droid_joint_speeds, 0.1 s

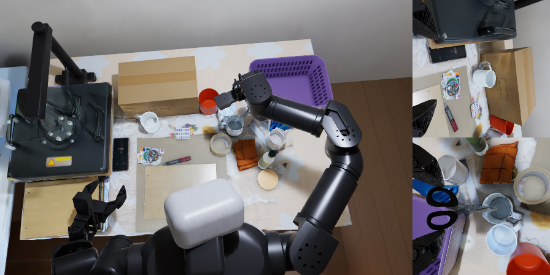R joints -99 -39 108 -97 0 44 80, 521 -236 213, 6 -21 -98, 97 26 0, 70. L joints 56 7 48 -160 27 49 -33, 266 335 215, 78 -22 -59, -26 -97 1, 92. Camera 77 -13 1296, 29 -2 -96, -9 -100 -1

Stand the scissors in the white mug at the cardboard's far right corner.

[0.11, 0.05, 0.01, 0.04, 0.01, 0.03, -0.10, 0.68, 0.00, 0.00, 0.00, 0.00, 0.00, 0.00, 0.00, 0.00]
